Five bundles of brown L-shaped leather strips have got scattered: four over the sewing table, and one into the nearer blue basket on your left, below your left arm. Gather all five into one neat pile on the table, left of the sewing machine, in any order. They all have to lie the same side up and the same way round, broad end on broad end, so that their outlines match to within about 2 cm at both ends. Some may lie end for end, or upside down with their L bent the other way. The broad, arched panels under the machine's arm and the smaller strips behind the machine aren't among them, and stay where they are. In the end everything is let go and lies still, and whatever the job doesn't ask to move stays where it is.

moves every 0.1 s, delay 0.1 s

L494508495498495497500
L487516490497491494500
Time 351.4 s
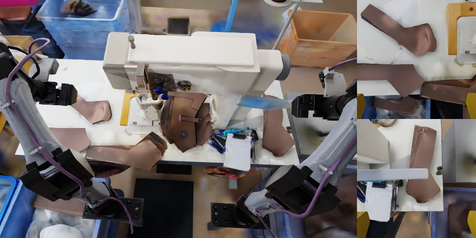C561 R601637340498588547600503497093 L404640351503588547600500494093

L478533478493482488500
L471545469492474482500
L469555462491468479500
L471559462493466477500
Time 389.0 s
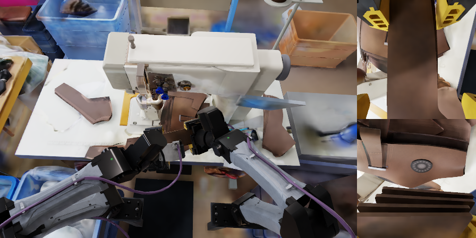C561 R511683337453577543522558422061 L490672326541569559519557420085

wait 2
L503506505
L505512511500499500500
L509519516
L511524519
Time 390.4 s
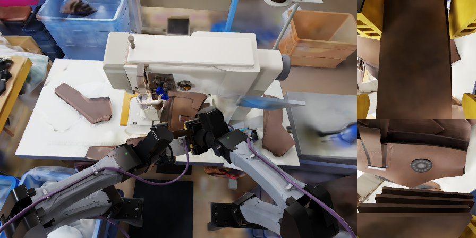C561 R511683337453577543522558422061 L494679333540568561521559422085

L501507499498502502500
L501505498
L500503499
hold
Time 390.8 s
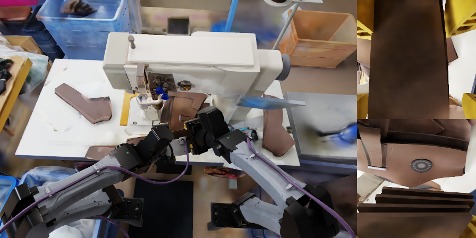C561 R511683337453577543522558422061 L495680333540569560519558420085

hold
hold
L499500500500500500460
L499500500500500500460
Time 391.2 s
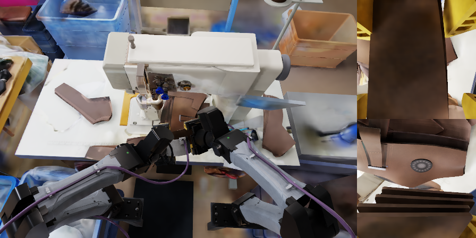C561 R511683337453577543522558422061 L495680333540569559518558420075

L499500500500500500475
L500500499500500500480
L500500499500500500481
L500500499500500500481
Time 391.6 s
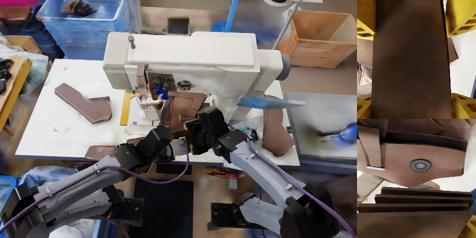C561 R511683337453577543523558421061 L495680333540569560519558421060

hold
R500498501
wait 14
R500499501500501500529
R500499501500501500529
R500500500500500500521
R502507496 L501497501
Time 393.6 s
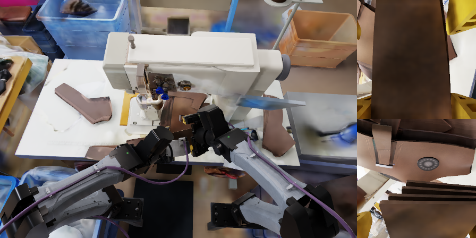C561 R510681339452575545521560423088 L494681333540570559518557420060

R503508495498500498500 L501497501
R503508495498500498500 L501497501
R506502493498500498500 L501497501
R510496491498500498500 L501497501
R516487486498500498500 L501497501
R520479481497500498500 L501497501
R517478479497499498500 L501497501
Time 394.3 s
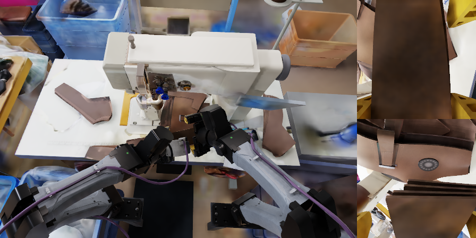C561 R513679338452575546519560423088 L494681333540570559518557420060

R513482479497497497500 L501497501
R509495481495497496500 L501497501
R507504484494497496500 L501497501
R505506487495497496500 L501497501
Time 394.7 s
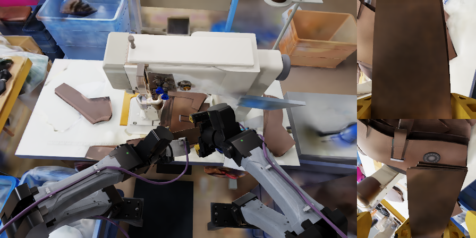C561 R516672335452574548518562423088 L494681333540570559518557420060

R504504490496497497500 L501497501
R504503491497497497500 L502498501
R503503491497497498500 L502497501
R503502493498498498500 L501497501
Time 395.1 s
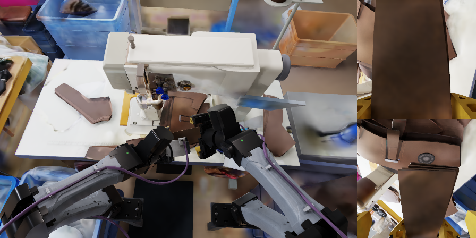C561 R516673334453575545520559422088 L494681333540570559518557420060

R502500495 L501498501
R501499497
hold
hold
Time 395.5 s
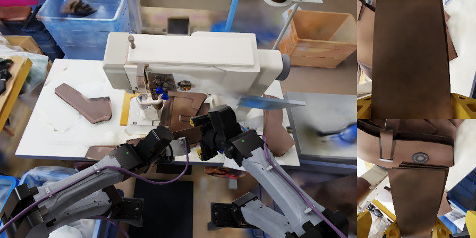C561 R517673332453577544522558421089 L494681333540570560518558420060

hold
hold
R498499498503493497500 L490496501500497504490
R496499495507487493500 L478492502500495508490
R495498491515474485500 L454484499499490517490
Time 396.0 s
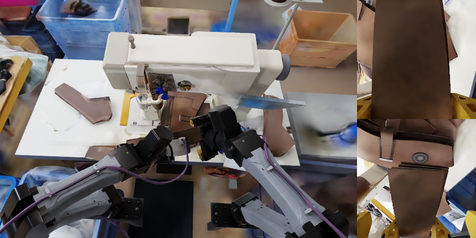C561 R517673332453577543524559423089 L494680333540570559518557420060

R495499488521463479500 L431480496498485526490
R496499485526454472500 L414478487496483533490
R498499486530449468500 L404481479494482538490
R500499486533446466500 L396485472491476536490
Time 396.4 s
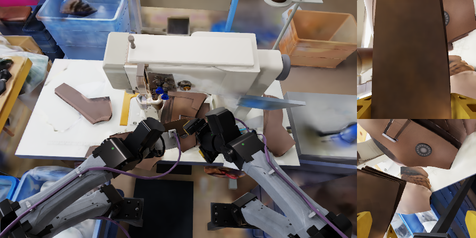C561 R515672329451577540553563443089 L482670334525572565520561424060

R502499487534444465500 L393487470489471534490
R503500487534444464500 L396492475489459522490
R504500487534443464500 L402496480492450511490
R504500489531447466500 L415506491498443498490
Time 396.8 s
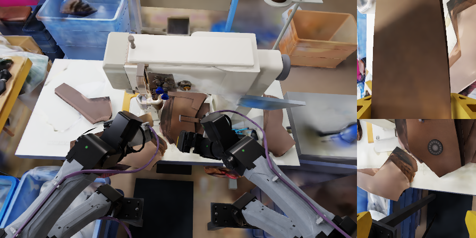C561 R513671323453580537588547510089 L450661331484577562532564430060

R505499492529452469500 L428511501505441489490
R504500495523463475500 L436512516513441483490
R505500497519471480500 L440513531520441479490
R504500500512482487500 L440512548525443477490
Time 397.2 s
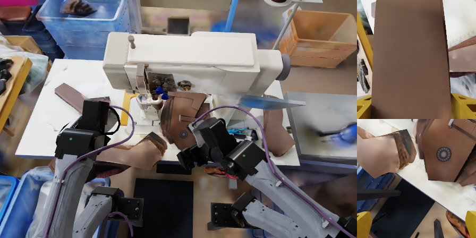C561 R513670320457583537582518555089 L426661330458577548569562462060

R503500501508490492500 L440509560529446477490
R502501502505496495500 L445508574530453479490
R501500502504498497500 L451509581529458481490
R501501502503500497500 L458518583526464483490
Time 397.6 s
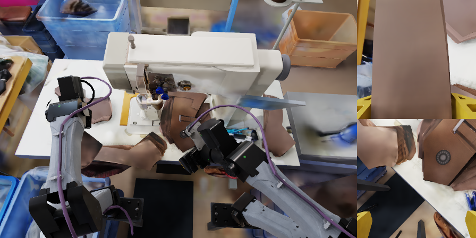C561 R514670319459583537573506568089 L403667348450580534587543525060

L462528582523468483490
L464540575521470484490
R500501502 L465547571519470484490
L468550560517473485490
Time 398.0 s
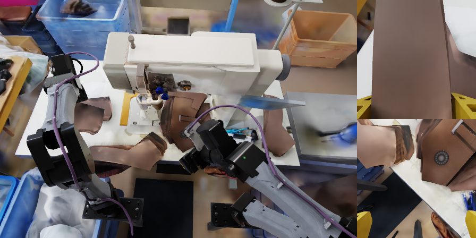C561 R514670320461583539573503568089 L392675373453581535579521557060

L470550552515475487490
L478542537511480490490
L484534527509484492490
L491523515506490495490
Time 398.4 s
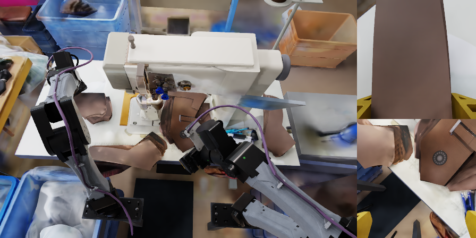C561 R514670320461583540573502568089 L384689389455582535566505575060

L495515507503493496490
L496512502501495498490
L496513500500496498490
L496516498498497498490
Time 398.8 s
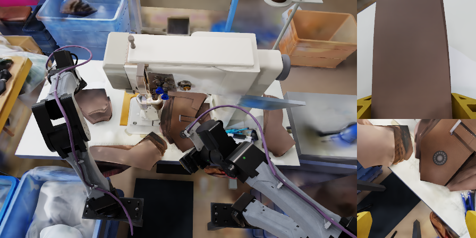C561 R514670320461583540573502568089 L383690392455581537563499578060

L497517498498498498490
L497516498498498498490
L499511498
L500505499
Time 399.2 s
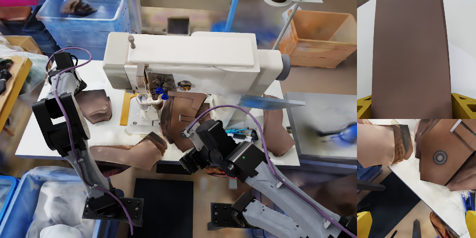C561 R514670320462584539573502568089 L382693392456582535561499579060

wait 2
L501502499
L501502498
L501502498
L501502498
L501502498
L501502498
L501502498
L501501499
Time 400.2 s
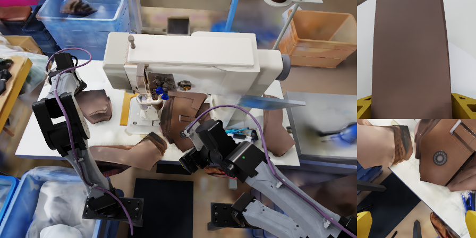C561 R514670320461583539574502568089 L382693392456582535560498580060

L500500499
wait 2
L497509501
L494518502499500499490
L494524502
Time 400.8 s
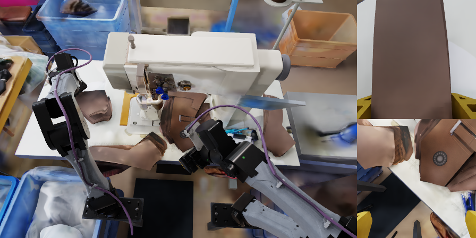C561 R514670320461583540574502568089 L382694392456583535561499580060

L495527501
L499524501
L501519503
L500511505
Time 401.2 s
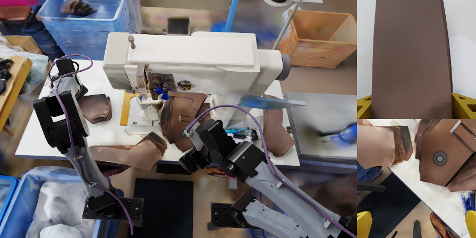C561 R514670320461583540574502568089 L381702391457584533560499580060

L500506505
L500503504
L501502503
L501503502
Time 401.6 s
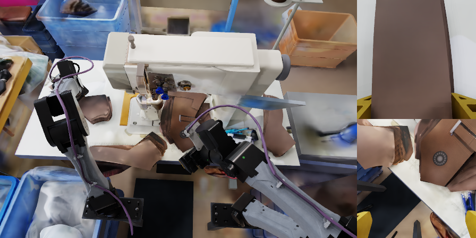C561 R514670320461583540574502568089 L381704392456583534560498580060

L502503501
L501503500
L501502500
hold
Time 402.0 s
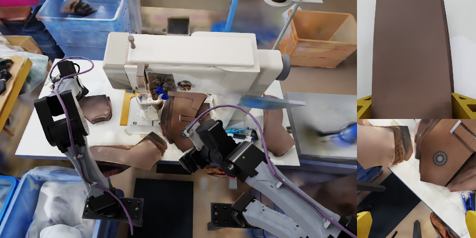C561 R514670320461583540574502568089 L381704392456583534560498580060

hold
hold
hold
L500500500500501500527
L500500500500501500527
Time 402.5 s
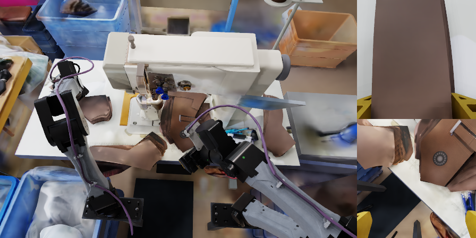C561 R514670320461583540574502568089 L381704392456583534560498580062

L500500500500501500521
hold
hold
L501501499
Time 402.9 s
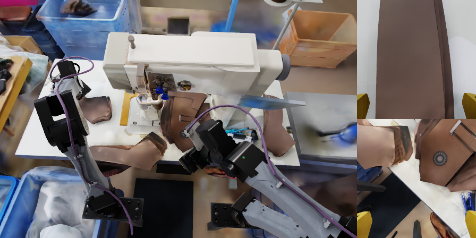C561 R514670320461583540574502568089 L381704392456583535560498580086

R511504507502503501505 L501491499
R521508515505506502505 L501481499
R542517528511512503500 L504464499499500500507
R556520536517515504500 L506447500500501500507
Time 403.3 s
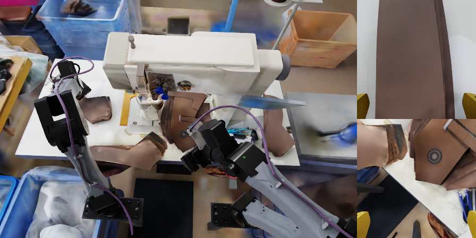C561 R518673322464583542577501563092 L381704392457584534561499580087

R566520539522518504500 L516441481501492501500
R567517540524518503500 L528442459501484502500
R567512538524519502500 L538457435501477503500
R569508536523519501500 L538474420501471505500
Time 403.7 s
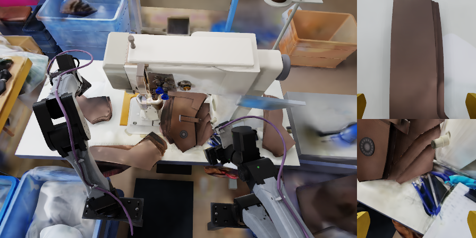C561 R542685331477575562592496538092 L386693387456584532557498582092

R571503529521520502500 L531491411501468507500
R575500524520521502500 L524497410503466509500
R578497517520522503500 L521498413506467511500
R581501512517523504500 L521497416508468513500
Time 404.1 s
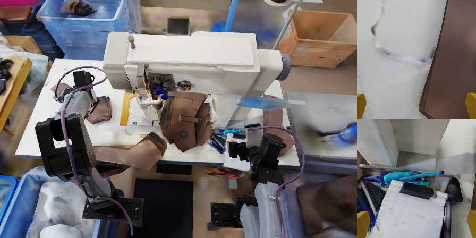C561 R569691337498565576600496506092 L399694360447583519535501594092

R577500514516520503500 L527499421510472513500
R573498520517518501500 L533501424510474512500
R550495534516509498500 L546499439507481506500
R534492544515504496500 L556495453504486502500
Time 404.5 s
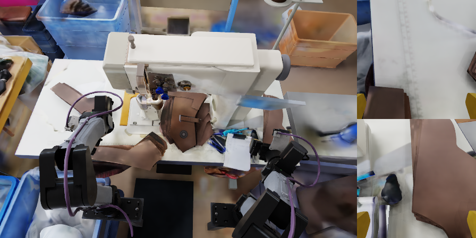C561 R591698337514562578598503480092 L410697340439578513517496598092

R522481546515501493500 L557488469499491498500
R519476544514501492500 L552484475494493497500
R515475530512501493500 L537481480493492497500
R513480518508502495500 L526482482491493498500
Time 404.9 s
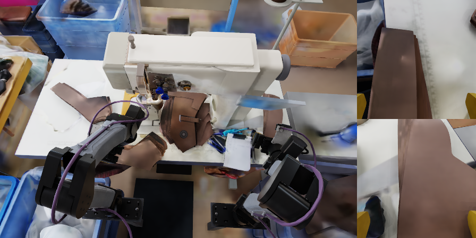C561 R597702347516557581597505478092 L433697333443581515515493599092

R512483511506502496500 L510487479492493501500
R510486509505502496500 L500489480492494503500
R510487508504502496500 L495490482494495504500
R509488508504502497500 L494490485494497504500
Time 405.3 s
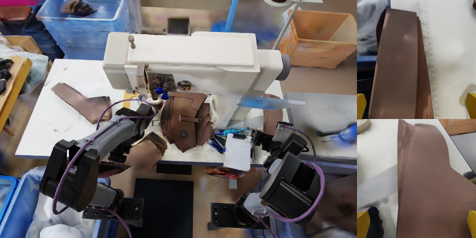C561 R598701349517554583597504477092 L439696331445583510511495599092

R507490506503501498500 L494489488495498504500
R505494504 L494489489495498504500
R502498501 L495491489495499504500
L495493490496499503500
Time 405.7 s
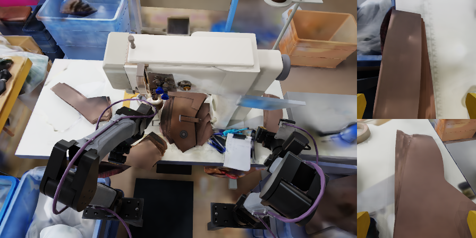C561 R600698351519551584597503477092 L439695330445583508509496600092

L495495491496500503500
L495496494497500502500
L497497497
L498498499
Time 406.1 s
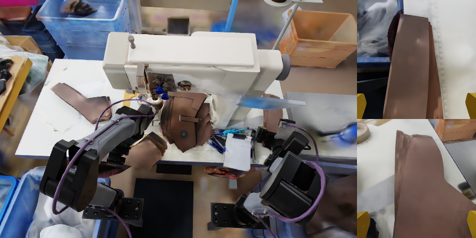C561 R600698351519551584597503477092 L438694327443582505508500600092

L498499501
L499499502
L499499502
L500499502
L500499502
hold
R501501504 L489505501
R501500508 L479512500501499500500
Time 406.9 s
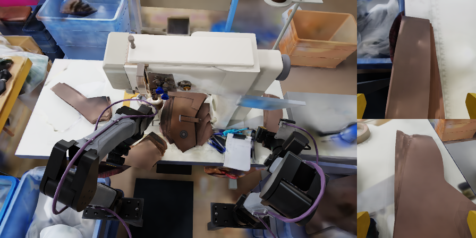C561 R600698351519551584597503477092 L438693327442582504509501600092

R504500516 L475529499
R505500522499499500500 L478546498500501501500
R505502527 L489548504500503500500
R506504528498499501500 L496543510502503499500
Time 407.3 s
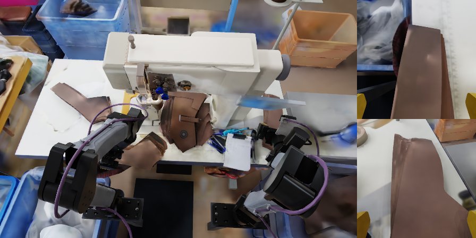C561 R602698356518551584597503477092 L430700325441581501506503600092

R504508527496499502500 L501535513503503499500
R504511526494499503500 L502531511503503499500
R501516520491500504500 L501523507
R499522513488500505500 L500516503
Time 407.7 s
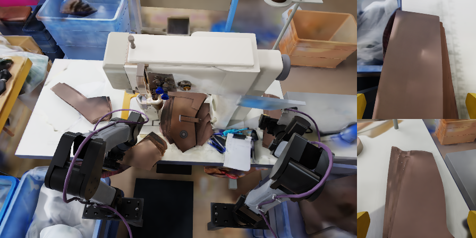C561 R605697365518551584598502478092 L430709327442581503508502600092

R496527506486500505500 L500511501
R496529502485500505500 L499510499
R495528499485500505500 L499510497
R495526496486500504500 L499510496
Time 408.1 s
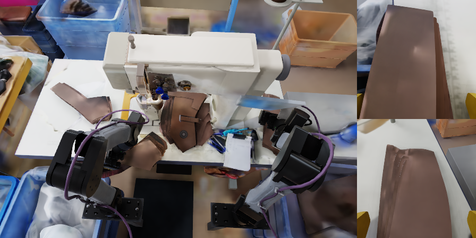C561 R607700371517557581597503478092 L430710329442582505508500600092

R495521494489500503500 L499508496
R494518493492500503500 L499505499
R493515493493499503500 L500502500
R493513495494499502500 L500502499
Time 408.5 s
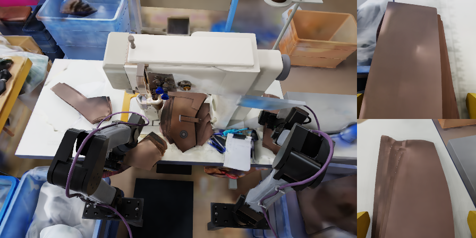C561 R607703371517562576597503476092 L430712328442581505509500600092

R494513495494499502500 L500502498
R494512496495498502500 L500502498
R495510496496499502500 L501502498
R496507497497499501500 L501502498
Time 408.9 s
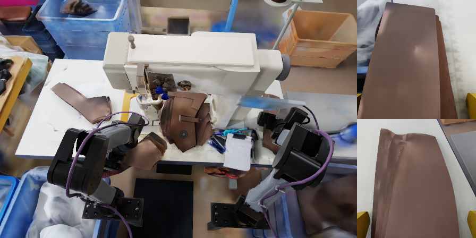C561 R607705371516564575597504476092 L430712329442581506509500600092

R496506497 L501502497
R496506497 L501502497
R497506497 L501502497
R497505497 L501501498
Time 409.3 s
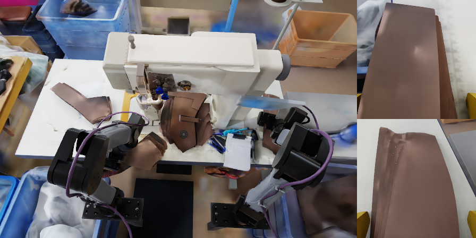C561 R607705371517565574597503476092 L430712329441581506510500600092

R497505497 L501501498
R497505497 L501501498
R497505497 L501501498
R497505497 L501501498
R497504498 L501501498
R497505498 L501502497
R498504498 L501501498
R498504498 L501501498
R498504498 L501501498
R498503498 L501501498
R498503499 L501501498
R498503498 L501501498
R498503498 L501501497
R498503498499500501465 L501501497499499499463
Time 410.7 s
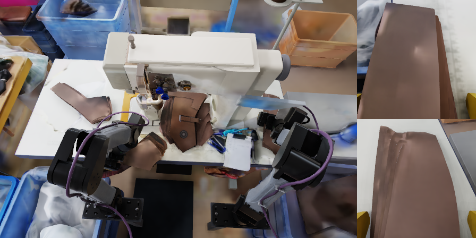C561 R607705371516565574597502476093 L430712329441581506510500600092

R498503499499500501465 L501501498499499499463
R500505496499502503476 L501501497499499499478
R502506495498503503478 L501501496499499499480
R502506495498503503479 L501501496498499499480
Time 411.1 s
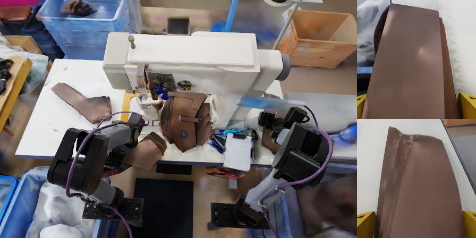C561 R606704372515564575598501480079 L430712329441581506509499600076

R502505495498503503479 L501501496498499499480
R502501483498504503490 L502492493498500499490
R502496472498504503490 L503482490
R500488454497503501490 L502466485498501499490
R499481439496502499490 L500452484
R518467433489495488490 L472454500505505506490
R538454436484487477490 L447463515507509511490
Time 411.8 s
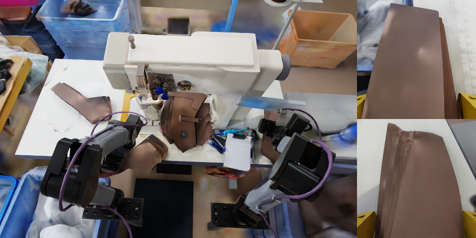C561 R604703359514569571597505477079 L429706323444583502509504600076

R547440437480478470490 L427470530504512516490
R547428439479471466490 L421470544502517521490
R525418442481463468490 L431463569503521518490
R504416442483458472490 L438456586503521515490
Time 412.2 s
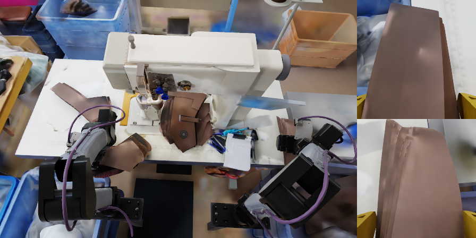C561 R616693336517583553599487490078 L411702325440580502513508599076

R466421455487456482490 L447451602505521511490
R438426468490456490490 L453450608507520507490
R415438483494460499490 L458458603506519504490
R404447492497466505490 L459465597505519501490
